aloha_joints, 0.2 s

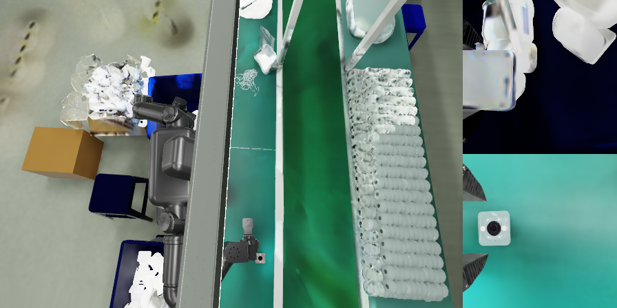R joints 52 -87 -40 -144 4 52 77, 297 -352 474, 0 0 -100, 100 -3 0, 61. L joints 62 25 21 -102 -25 49 -49, -153 516 163, -34 4 -94, -35 -93 8, 64. Camera 221 -245 1792, 2 28 -96, 100 -6 0
[1.074, 0.444, 0.361, -1.783, -0.432, 0.847, -0.852, 0.68, 0.906, -1.512, -0.699, -2.511, 0.065, 0.916, 1.348, 0.65]

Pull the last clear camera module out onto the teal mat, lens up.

[1.014, 0.464, 0.296, -1.752, -0.466, 0.911, -0.837, 0.24, 0.906, -1.512, -0.699, -2.511, 0.065, 0.916, 1.348, 0.66]
